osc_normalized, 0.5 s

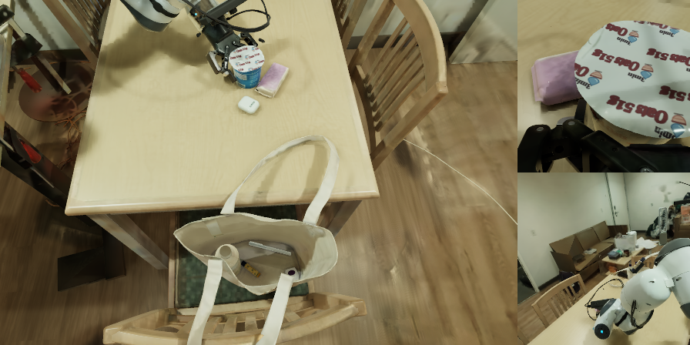R 725 -31 24, 39 -74 -54, -88 -48 1, 88. Camera 560 -702 740, 13 44 -89, 96 -27 1

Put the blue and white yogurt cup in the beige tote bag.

[0.007, -0.002, -0.008, 0.000, 0.000, 0.000, -0.08]
